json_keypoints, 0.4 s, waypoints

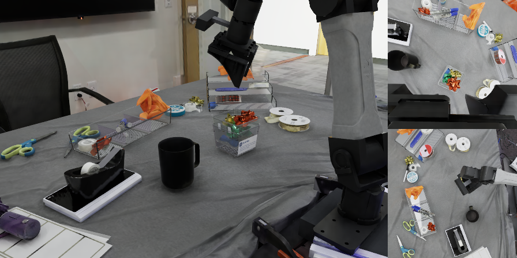R 379 -133 218, 36 1 -93, 42 -89 15, 69. Camera -168 542 440, 68 -62 -39, -68 -73 -2
{"arm": {"points": [335.2, -134.8, 330.1, 360.0, -93.5, 211.5, 397.6, -173.4, 225.2]}}

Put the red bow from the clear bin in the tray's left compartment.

{"arm": {"points": [357.5, -167.4, 280.3, 343.2, -138.0, 156.6, 399.3, -206.1, 165.8]}}
